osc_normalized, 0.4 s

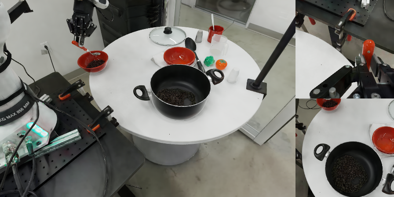R 300 178 222, -62 -25 -75, -42 91 4, 15. Camera 63 -464 579, 45 47 -76, 69 -72 -4

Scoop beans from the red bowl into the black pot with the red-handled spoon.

[0.021, 0.252, 0.045, -0.191, 0.421, 0.018, 1.00]
